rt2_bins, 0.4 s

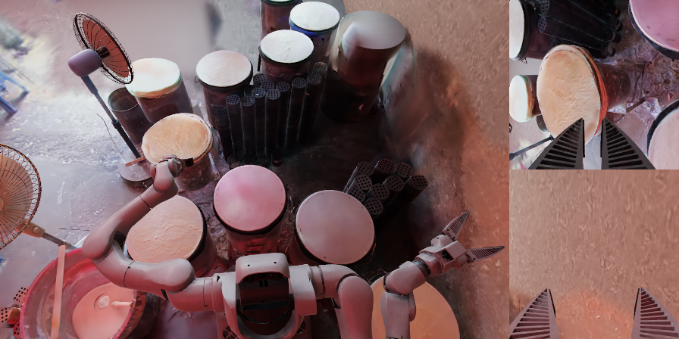R 108 -715 458, 37 -93 8, -93 -37 0, 119. L 631 342 210, 59 10 -80, -79 -14 -60, 24. Camera -113 19 1344, 51 -3 -86, -10 -100 -2

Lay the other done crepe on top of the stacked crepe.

0 128 128 128 128 128 128 2 123 127 133 128 124 127 199
